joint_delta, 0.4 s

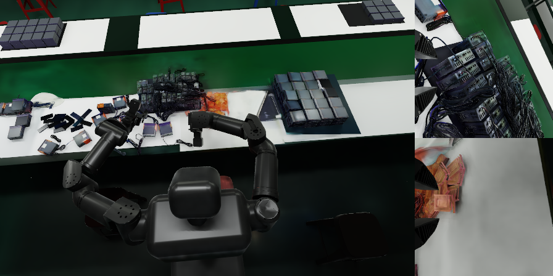R joints 91 -166 -78 -71 38 -16 78, 588 -61 55, 45 -28 -85, 19 96 -21, 38. L joints -68 57 -68 -90 64 39 10, 677 304 121, 81 -14 -57, -36 -88 -30, 39. Camera -140 -38 1232, 48 -2 -88, -8 -100 -2

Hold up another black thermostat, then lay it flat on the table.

R500500500500500500500501 L503451534560574523569499
